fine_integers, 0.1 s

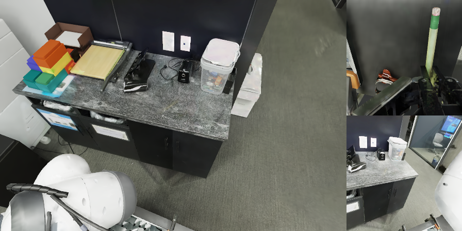R 198 284 41, 32 -21 -92, -6 97 -24, 7. Camera 237 -153 1017, 53 22 -82, 39 -92 0
19750,28406,4068,-1426,28024,-3232,734

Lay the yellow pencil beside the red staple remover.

19449,28256,2583,-1343,27977,-3330,46
